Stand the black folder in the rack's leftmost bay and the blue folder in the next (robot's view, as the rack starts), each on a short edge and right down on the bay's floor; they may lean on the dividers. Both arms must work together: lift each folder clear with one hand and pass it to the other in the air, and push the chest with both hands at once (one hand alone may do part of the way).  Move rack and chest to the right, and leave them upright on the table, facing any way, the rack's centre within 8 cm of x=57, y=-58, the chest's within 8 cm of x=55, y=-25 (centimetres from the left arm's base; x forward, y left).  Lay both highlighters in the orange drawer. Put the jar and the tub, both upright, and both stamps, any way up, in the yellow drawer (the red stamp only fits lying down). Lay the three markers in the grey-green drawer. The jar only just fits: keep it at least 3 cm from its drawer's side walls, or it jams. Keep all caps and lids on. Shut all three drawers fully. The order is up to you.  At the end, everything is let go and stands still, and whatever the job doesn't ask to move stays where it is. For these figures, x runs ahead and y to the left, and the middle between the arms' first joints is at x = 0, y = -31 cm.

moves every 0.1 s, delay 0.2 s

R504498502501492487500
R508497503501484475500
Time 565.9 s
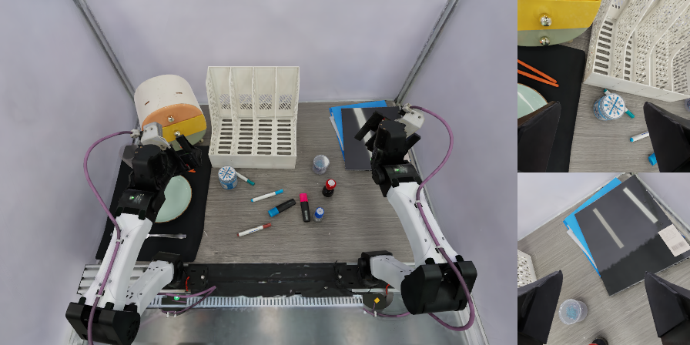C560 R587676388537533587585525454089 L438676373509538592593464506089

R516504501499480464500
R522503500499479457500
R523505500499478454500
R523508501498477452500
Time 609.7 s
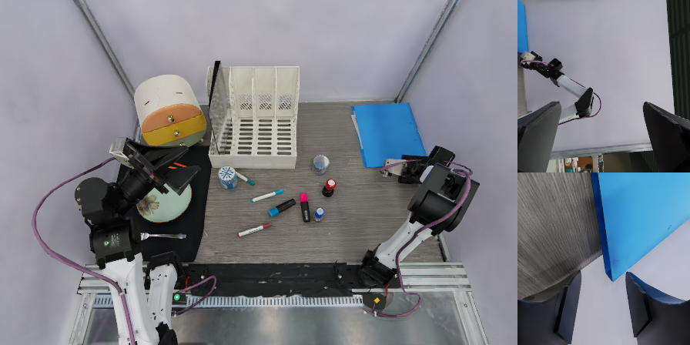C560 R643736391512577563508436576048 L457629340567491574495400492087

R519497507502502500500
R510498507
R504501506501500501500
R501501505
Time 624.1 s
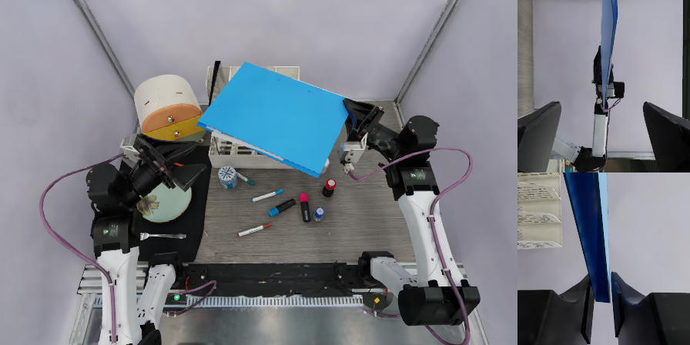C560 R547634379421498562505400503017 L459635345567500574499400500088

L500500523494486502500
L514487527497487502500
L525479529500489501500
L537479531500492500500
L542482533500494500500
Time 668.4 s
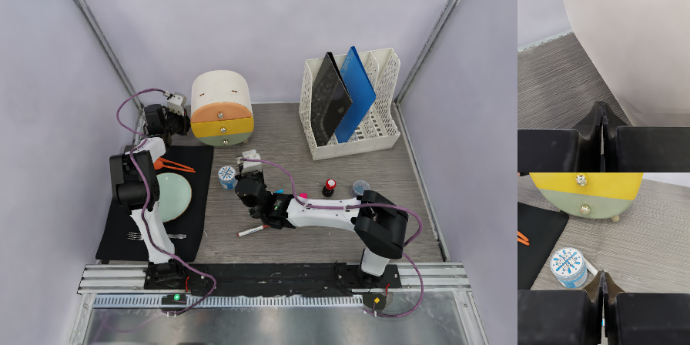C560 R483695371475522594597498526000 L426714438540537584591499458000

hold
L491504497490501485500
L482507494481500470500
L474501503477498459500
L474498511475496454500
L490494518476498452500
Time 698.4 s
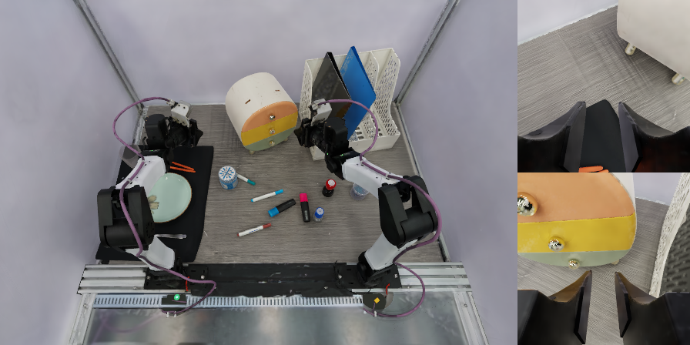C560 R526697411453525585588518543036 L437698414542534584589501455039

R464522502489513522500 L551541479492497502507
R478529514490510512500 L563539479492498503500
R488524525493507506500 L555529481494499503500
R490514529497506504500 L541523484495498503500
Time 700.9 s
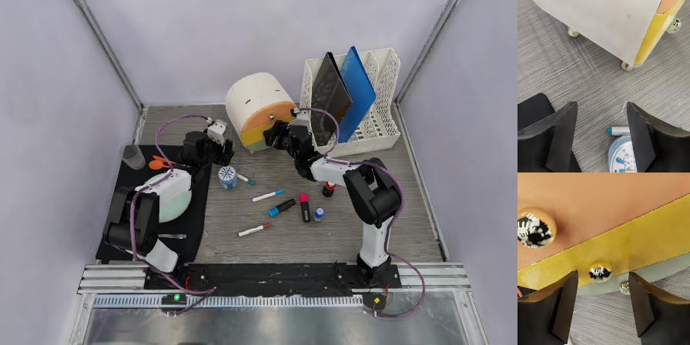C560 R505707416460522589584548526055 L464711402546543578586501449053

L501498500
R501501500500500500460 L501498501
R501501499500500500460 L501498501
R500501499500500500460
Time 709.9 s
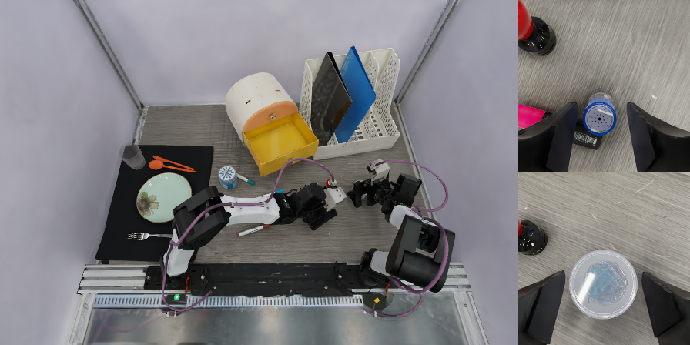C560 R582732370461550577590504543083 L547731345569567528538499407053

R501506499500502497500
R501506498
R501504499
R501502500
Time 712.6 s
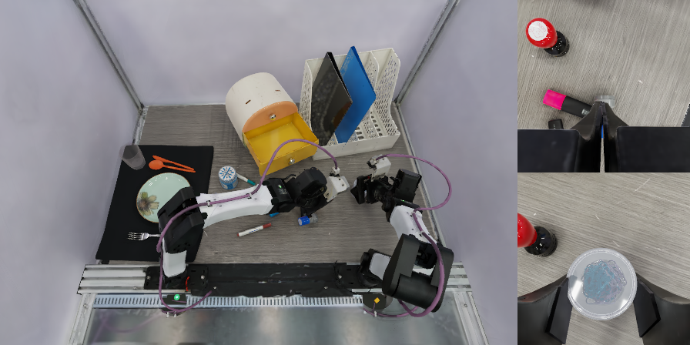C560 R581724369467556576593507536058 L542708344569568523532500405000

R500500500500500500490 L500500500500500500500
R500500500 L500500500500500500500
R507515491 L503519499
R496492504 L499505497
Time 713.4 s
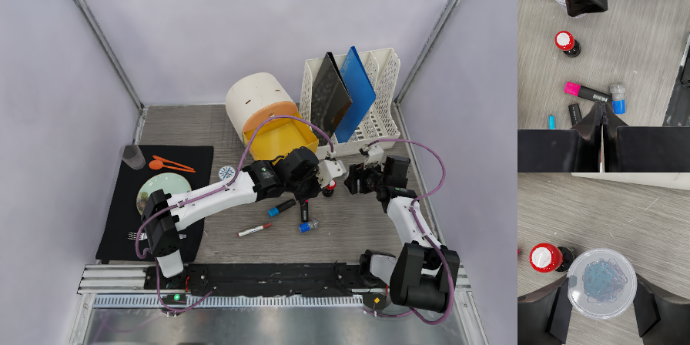C560 R574718372468560573594509534058 L537690344572566521527501404000

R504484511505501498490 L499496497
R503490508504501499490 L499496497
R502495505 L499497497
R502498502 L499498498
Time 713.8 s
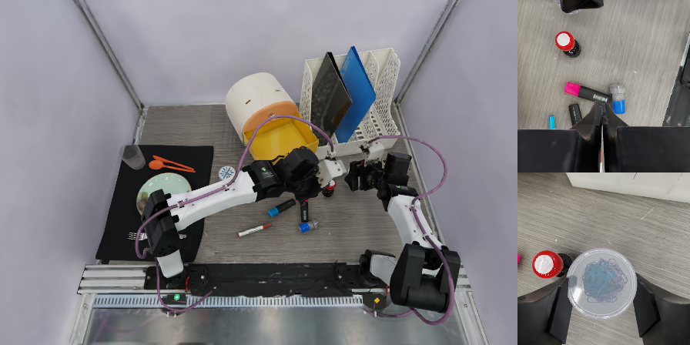C560 R574714374468558575594507534058 L537690344572566521527501404000

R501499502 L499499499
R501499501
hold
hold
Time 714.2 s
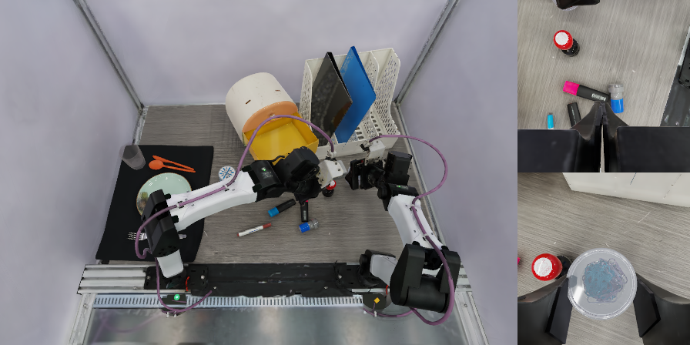C560 R574714375469557576594506534058 L537690344571567520527501404000

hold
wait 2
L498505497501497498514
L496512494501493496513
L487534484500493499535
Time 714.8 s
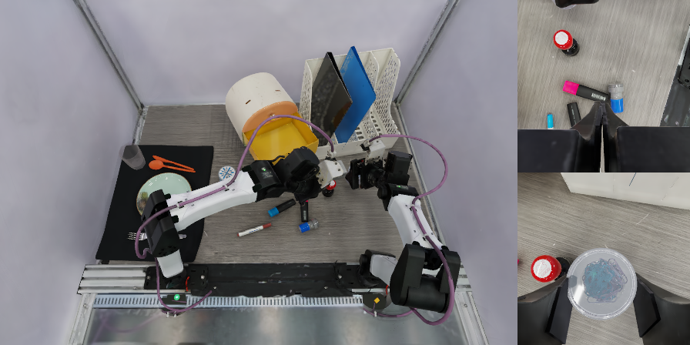C560 R575713375469557576594506534058 L537690344571567521527500404000

L480554478498494503525
L474570474496497507525
L472578472496499510509
L473567477496500510506
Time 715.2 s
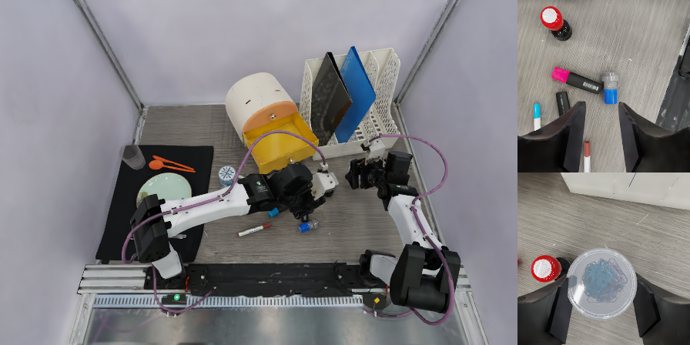C560 R575713375469557576594506534058 L531700337569569522531500405036

L475554482497500509500
L486529492498499504500
L493515498
L498506500
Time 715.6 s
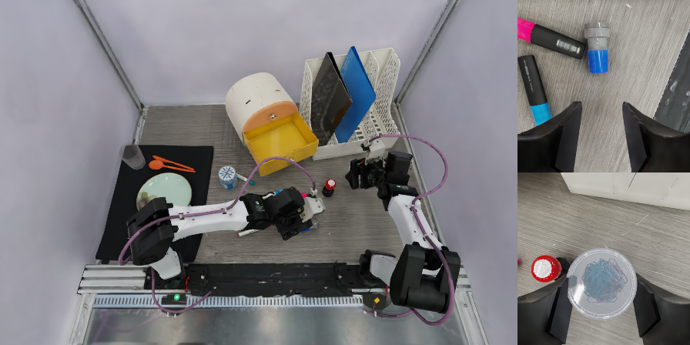C560 R575713375469557576594506534058 L522720329559579518531499405043

L499505500
L497507499
L497507499
L497506499
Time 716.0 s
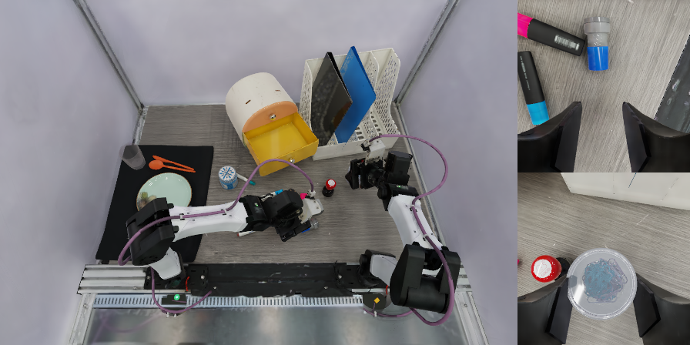C560 R575713375469557576594506534058 L521721329559578518532498405043

L499502500
hold
hold
hold
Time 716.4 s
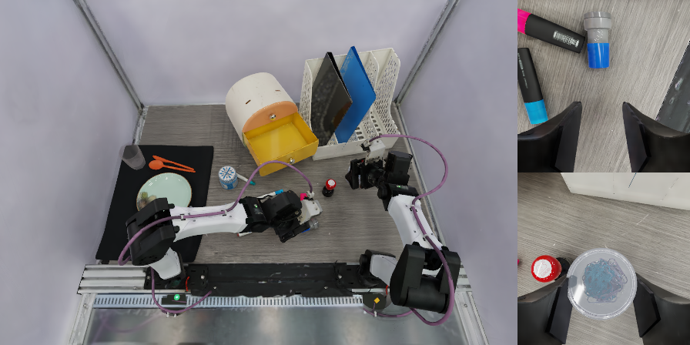C560 R575713375469557576594506534058 L521722329559579519532498405043

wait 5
L514503506502500497500
L529505513504500493500
L535519515504500494500
L536533515503501497500
L529536511501501500500
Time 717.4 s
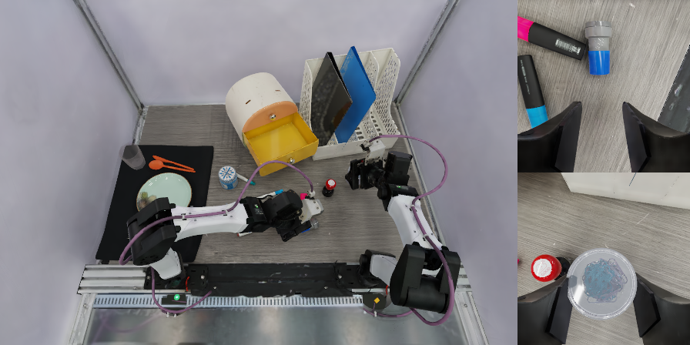C560 R575713375469557576594506534058 L523723330561576520532499405043

L523530509500501501500
L517520507500501501500
L514516505500501501500
L510510504
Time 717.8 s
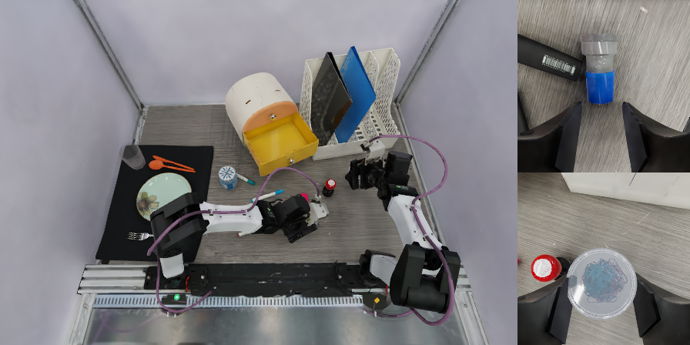C560 R575713375469557576594506534058 L528735332559578519532499405043

L508507503
L508503503
L508502503
L508502503
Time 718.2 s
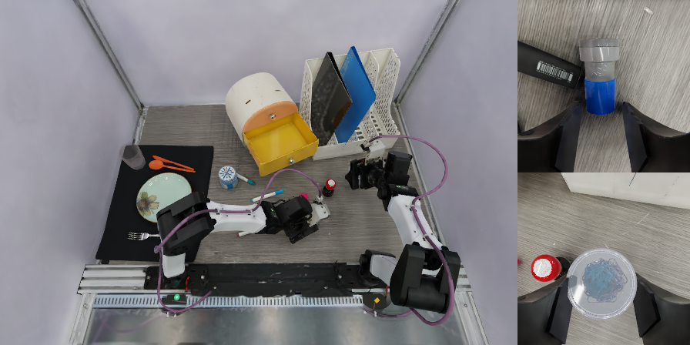C560 R575713375469557576594506534058 L529738333558579519532499405043

L508502503
L507502503
L504502502
L501502501
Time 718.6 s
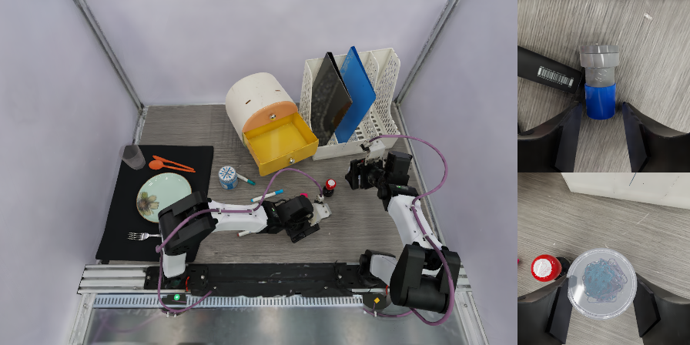C560 R575713375469557576594506534058 L530738333559579519532499405043

hold
L499502500
L499502500
L499502500
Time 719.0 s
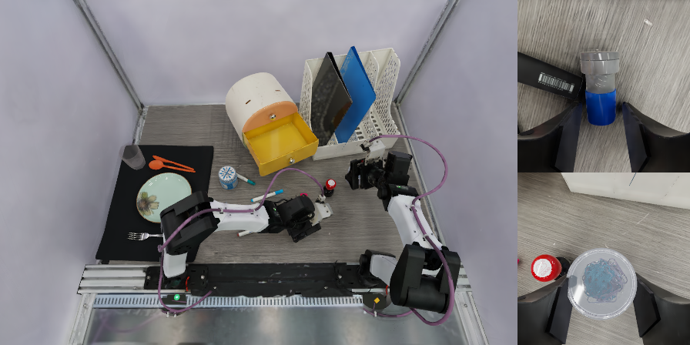C560 R575713375469557576594506534058 L531738334559578519532499405043

L498502500
L498501500
L498501499
L498501500
L499501499
L499501499500500501460
L498501500500499501460
L498502499500500501469
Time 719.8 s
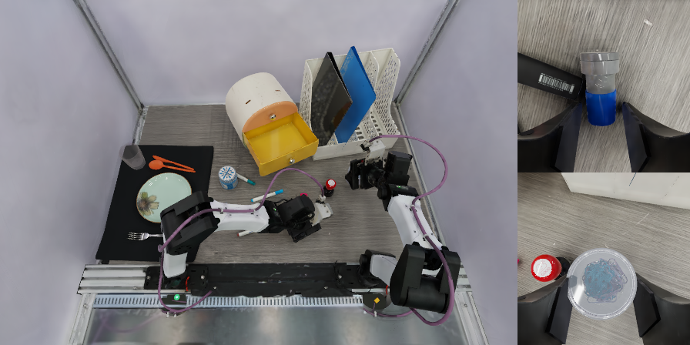C560 R575713375469557576594506534058 L531738334559578519532500405037

L499501499500500501474
L499501499500500501474
L499501499500500501474
L494491497498502502490
L490481496497504504490
L490468497497505504490
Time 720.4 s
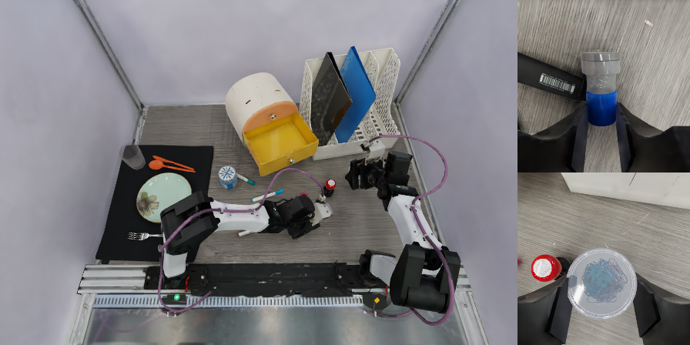C560 R575713375469557576594506534058 L531738334559578520532500405027

L492456498498506503490
L497444508498506499490
L501437520499505497490
L502430533499504494490
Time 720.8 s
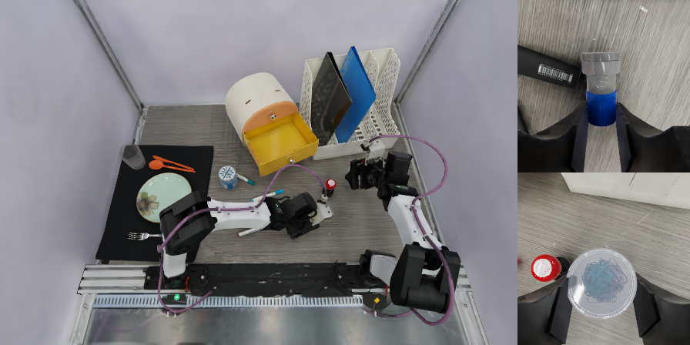C560 R575713375469557576594506534058 L529734333554583515528500404027

L501426538499504494490
L500425537499505493490
L500426534498506494490
L501433533498508494490
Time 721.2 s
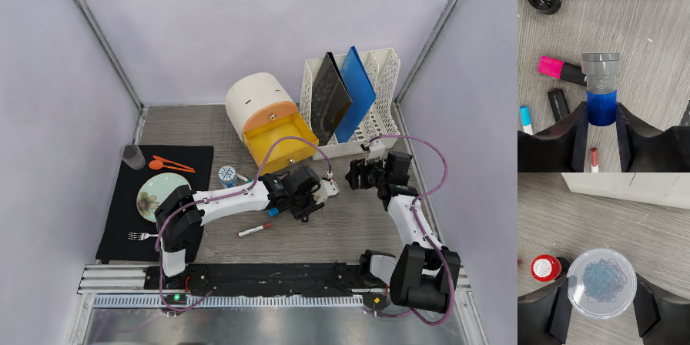C560 R575713375469557576594506534058 L533714344558580516527499404027

L502441534497509495490
L501447546500509491490
L500448558503509487490
L490472567504509486490
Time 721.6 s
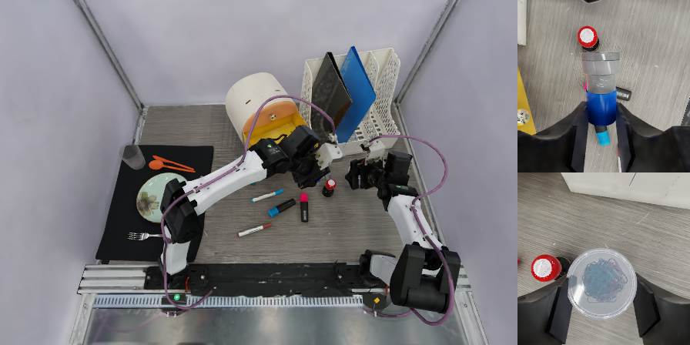C560 R575713375469557576594506534058 L536690359567573516524499403027

L483492572504509487490
L472511565502508491490
L470512560501507491490
L475508545501504492490
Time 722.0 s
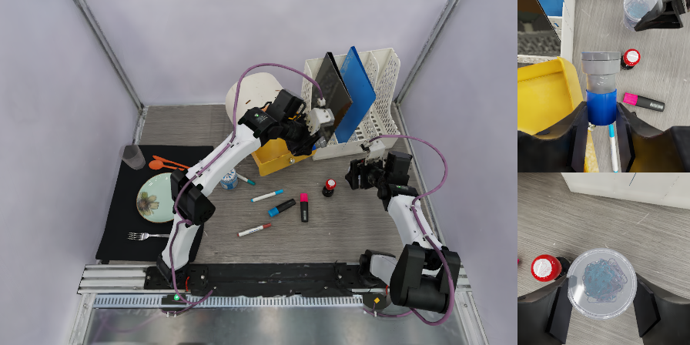C560 R575713375469557576594506534058 L532684383574565517522500402027

L481502533501502493490
L493494516502503493490
L503490505502504493490
L507487500503505494490
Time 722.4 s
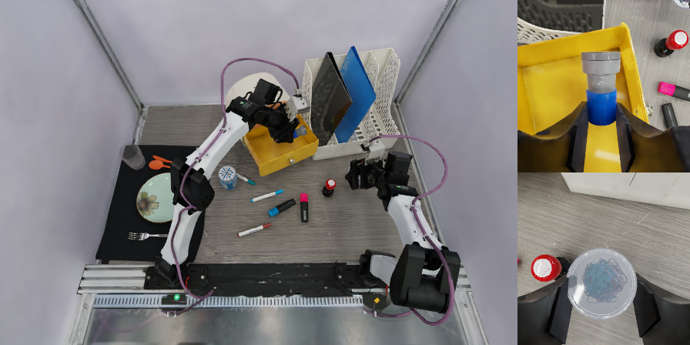C560 R575713375469557576594506534058 L521692399574565517524497403027

L506487500503504494490
L506488500503504495490
L505488500502503495490
L504489500502503495490
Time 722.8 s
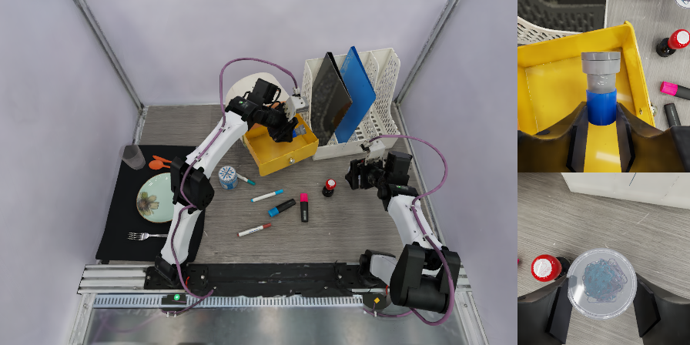C560 R575713375469557576594506534058 L521692400576564516523497403027

L503490501502502496490
L502492501502501497490
L500494500
L499496500
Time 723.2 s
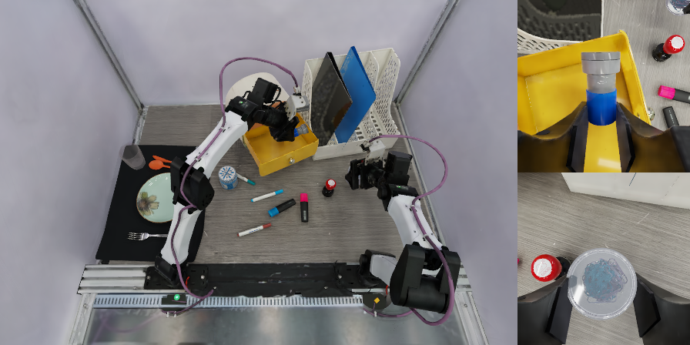C560 R575713375469557576594506534058 L523691400578560514520497402027

L498497499
L498498499
L498498498
L498498498
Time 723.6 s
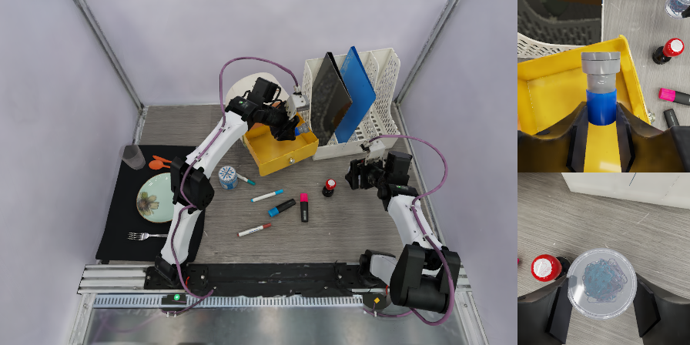C560 R575714375469557576594506534058 L523690400579559515519498402027

L498498498
L498498498
L498497499
L498496500
L499496500
hold
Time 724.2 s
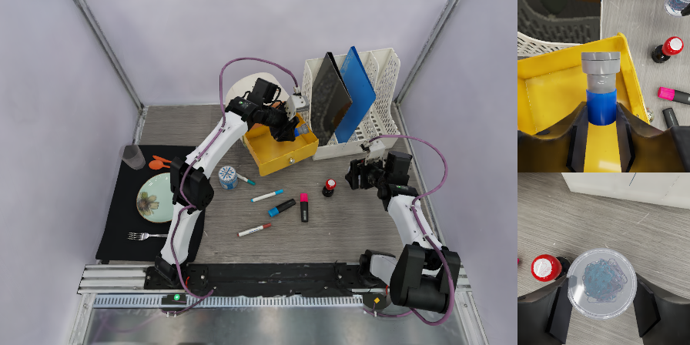C560 R575714375469557576594506534058 L523690399579560514519498402027

hold
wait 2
L503504504503499499490
L506508508506499496490
L506521508505499497490
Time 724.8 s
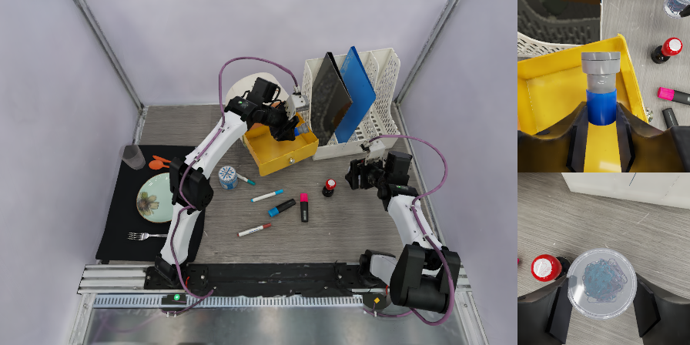C560 R575714375469557576594506534058 L523690399579559515519498402027

L506529510504499498490
L506534510503499499490
L505538509
L502538506500499500490
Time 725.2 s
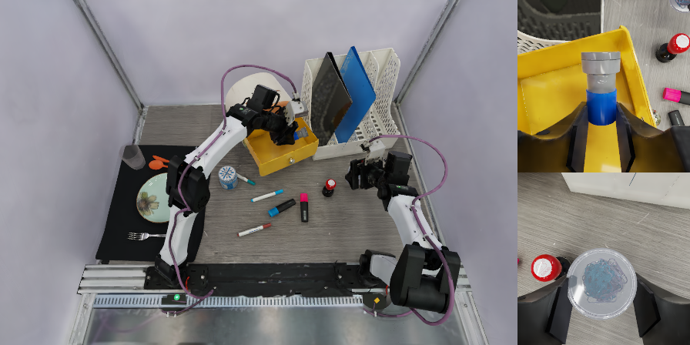C560 R575714375469557576594506534058 L523697400580558515519499402027

L501535504500499500490
L500524503500499500490
L500520501499499501490
L500511502
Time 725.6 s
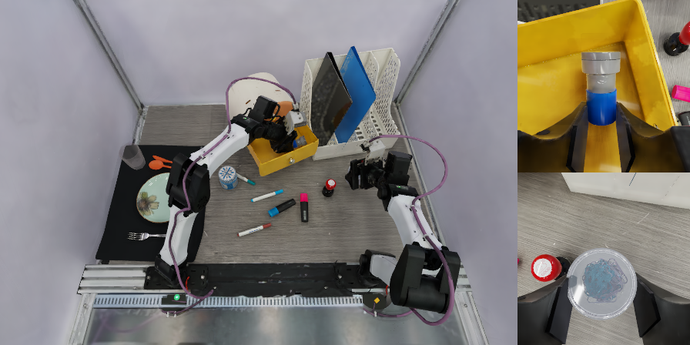C560 R575714375469557576594506534058 L523708399579559514519498402027

L501507502
L501507502500499500514
L501507502500499501513
L500507502500499501512
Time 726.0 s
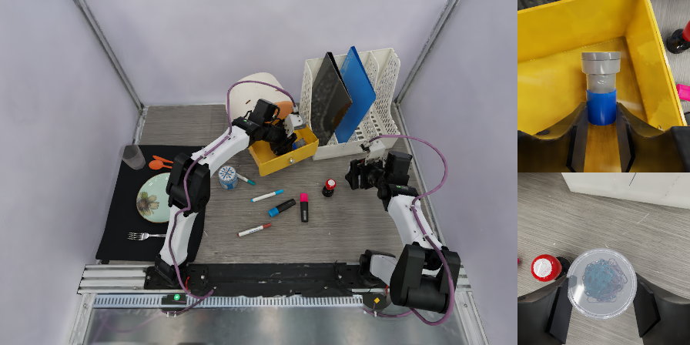C560 R575714375469557576594506534058 L523710399579560514519498402027

L499507502
L499507501
L499507501
L500507500
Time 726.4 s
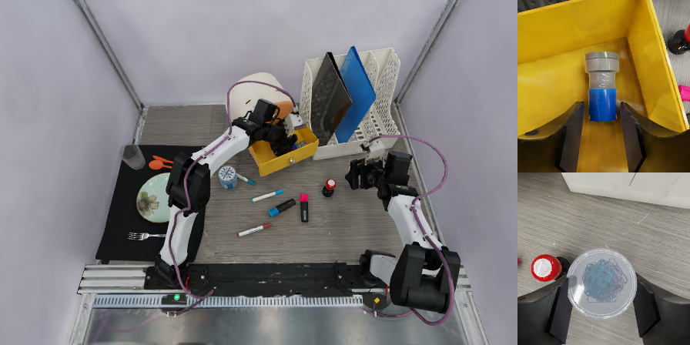C560 R575714375469557576594506534058 L523710400579559515520499402039

L495489497497499501500
L491473493495498501500
L488455496496496501500
L488437500499494500500
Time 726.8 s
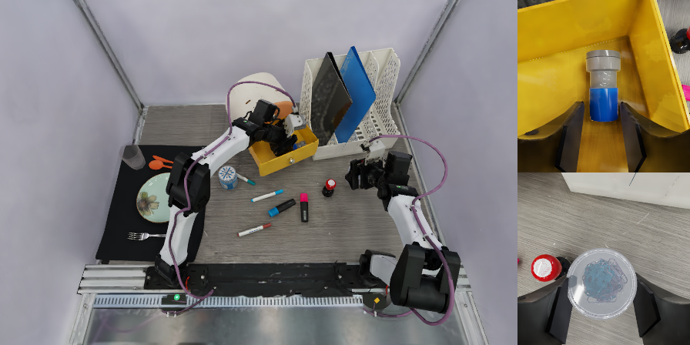C560 R575714375469557576594506534058 L523711399578560515520498402039

L491427509504492495500
L494425514508491492500
L478426515507486490492
L463424516507481489492
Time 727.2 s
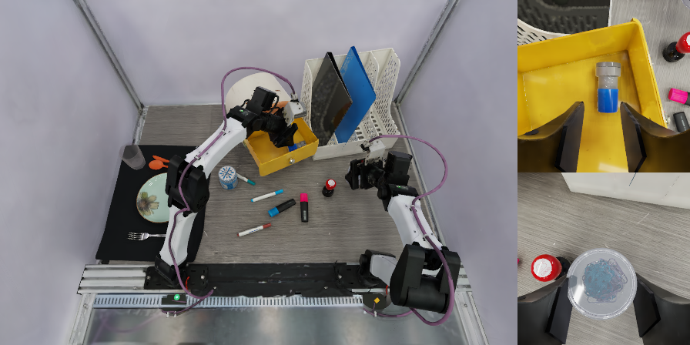C560 R575714375469557576594506534058 L522695402579558520524500403039

L448424526507476488487
L443424537508473486492
L444439550508471486489
L446456559506471486494
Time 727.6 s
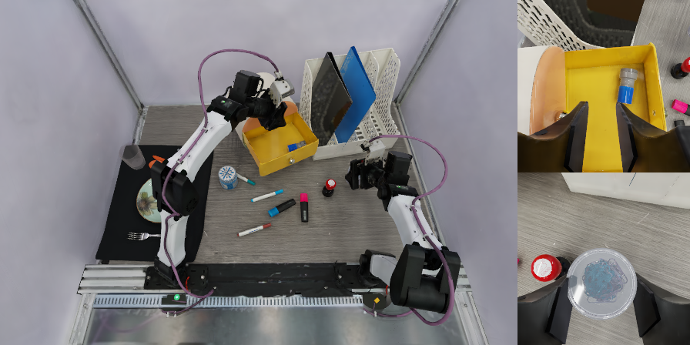C560 R575714375469557576594506534058 L512675408579548538541504409027

L450473567505471487491
L453481573506472487495
L459500580505475489500
L463519582503477490500
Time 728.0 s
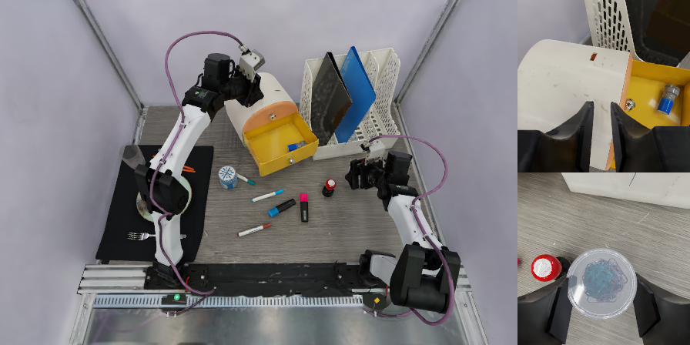C560 R575714375469557576594506534058 L494661424569536562566504425016

L476518564505484492500
L488507544508490493500
L497509522506496496500
L502519510503498497500
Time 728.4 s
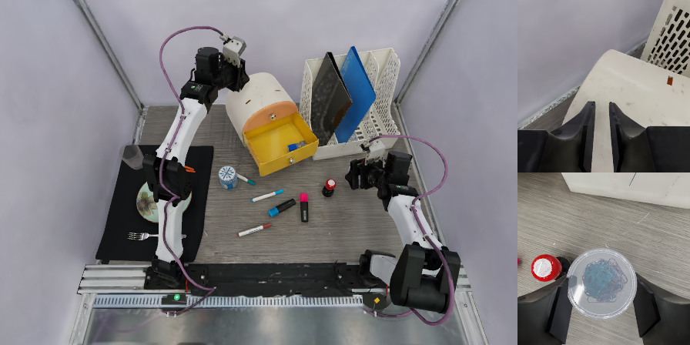C560 R575714375469557576594506534058 L483667446557529577580500440015

L502532505498499499500
L501526501497499500500
L501507499
L500507499
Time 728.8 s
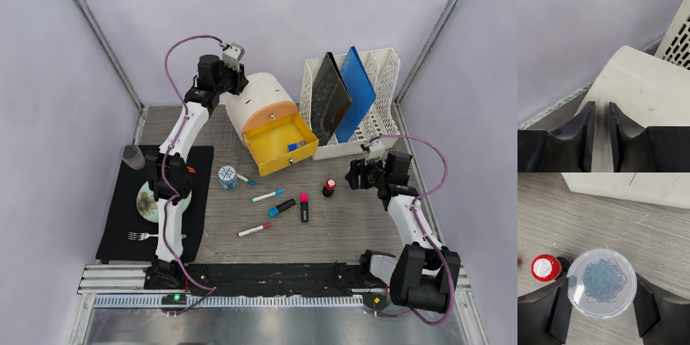C560 R575714375469557576594506534058 L482674449555527579582500442015

L500508498
L501508498497499500500
L500508498497499500500
L500508498497499500500
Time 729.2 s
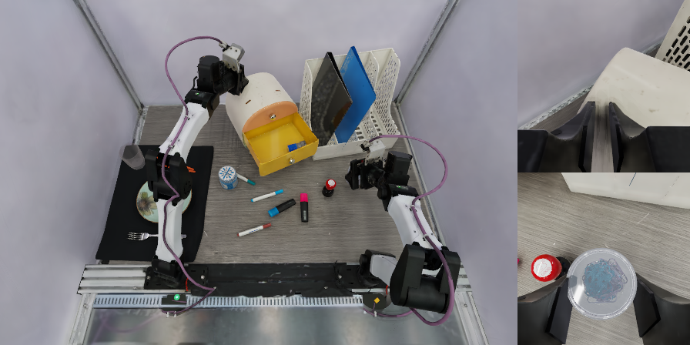C560 R575714375469557576594506534058 L482674450556525579582501442015

L501508497497500500500
L501507497497500500500
L501507497496500501500
L501507498497500501500
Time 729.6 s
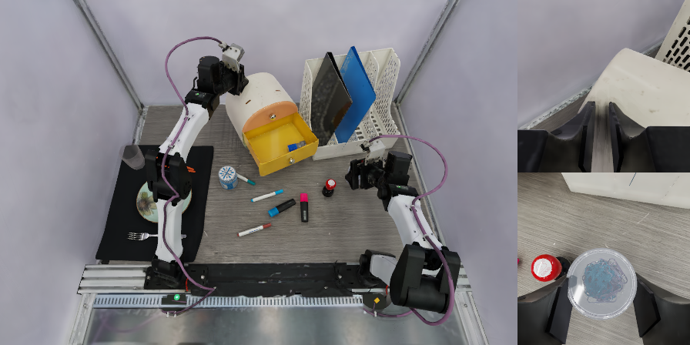C560 R575714375469557576594506534058 L482674450555525579582500443015

L501507498497500501500
L501507498497500501500
L501507498497500501500
L501507498497501501500
L500507498497501501500
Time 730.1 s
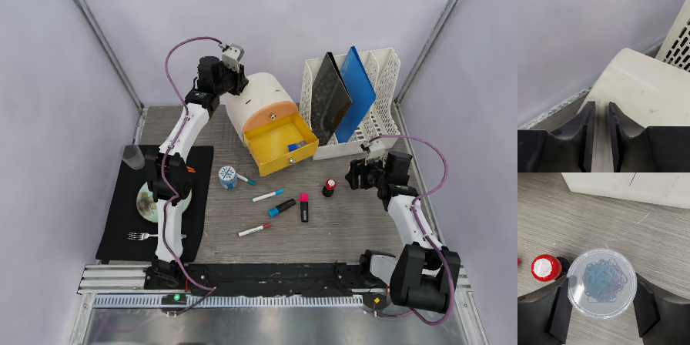C560 R575714375469557576594506534058 L482674450555525580582500443015

L500506499
L501505499
L501505500
L501505500
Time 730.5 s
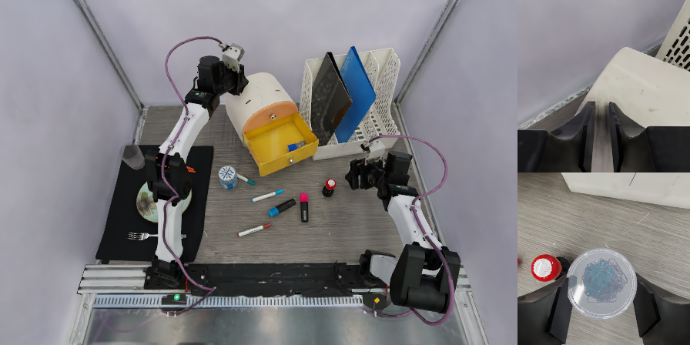C560 R574714375469557576594506534058 L482674449555526580582500443015

L501504501
R499489496496505500490 L501504501
R498478491492510501490 L501504501
R495456495492512500490 L501505501
